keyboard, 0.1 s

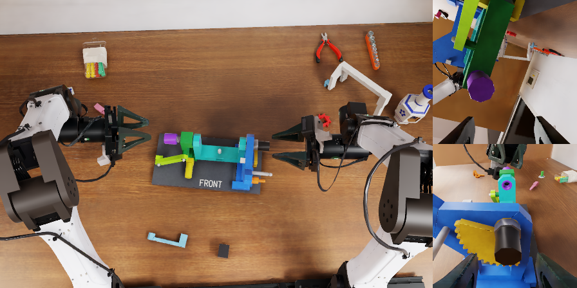R 146 772 296, -98 17 6, 7 4 100, 45. L -160 772 337, 96 26 13, -21 34 92, 46. Camera 906, 1 93 36, 100 -1 0

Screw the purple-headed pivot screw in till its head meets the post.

L> d1 f3 s1 k4 q1 l1
